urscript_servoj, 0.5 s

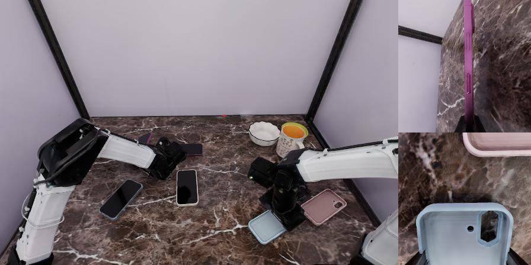R joints 50 91 48 -51 9 108, 172 -251 24, 5 -14 -99, -88 -48 3, 75. L joints -44 128 78 -24 -68 -4, 416 226 50, 71 60 -37, -2 -50 -86, 8. Camera -174 -5 666, 77 0 -64, -1 -100 -1
servoj([0.8704, 1.5795, 0.8352, -0.8942, 0.1487, 1.8832]) # right
rq_move(51) # right
servoj([-0.7595, 2.2295, 1.3550, -0.4172, -1.1888, -0.0732]) # left
rq_move(234) # left

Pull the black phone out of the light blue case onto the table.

servoj([0.8739, 1.5827, 0.8374, -0.8807, 0.1388, 1.8682]) # right
rq_move(107) # right
servoj([-0.7615, 2.2494, 1.3548, -0.4524, -1.1681, -0.0604]) # left
rq_move(255) # left
